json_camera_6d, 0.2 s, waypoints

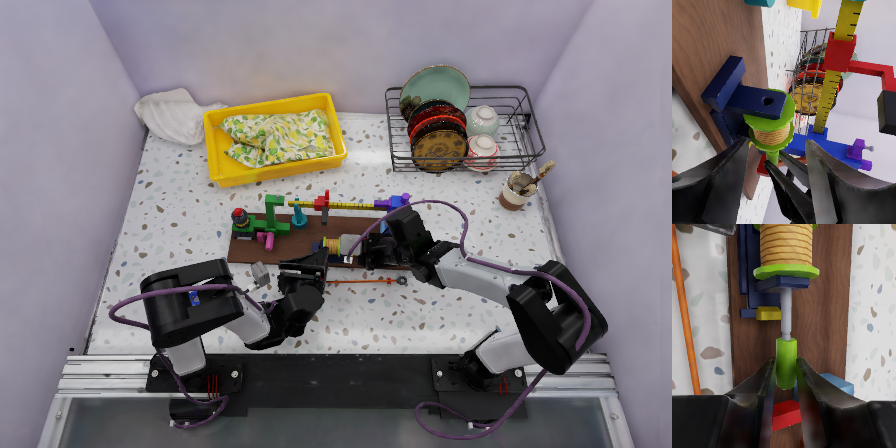R 75 58 1004, -64 -1 77, 4 -100 2, 16. L -32 80 981, 13 -70 70, 2 -70 -71, 47. Camera 966, 1 -49 -87
{"right": {"position": [0.075, 0.058, 1.004], "rotation": [-0.765, -0.043, -0.642, 0.042, -0.999, 0.017], "gripper": 0.016}, "left": {"position": [-0.032, 0.080, 0.981], "rotation": [-0.992, -0.102, 0.076, 0.018, -0.703, -0.711], "gripper": 0.047}}

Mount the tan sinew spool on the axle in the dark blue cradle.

{"right": {"position": [0.053, 0.059, 1.002], "rotation": [-0.767, -0.049, -0.640, 0.050, -0.999, 0.017], "gripper": 0.000}, "left": {"position": [-0.057, 0.127, 0.961], "rotation": [-0.889, -0.418, -0.187, 0.429, -0.614, -0.663], "gripper": 0.047}}
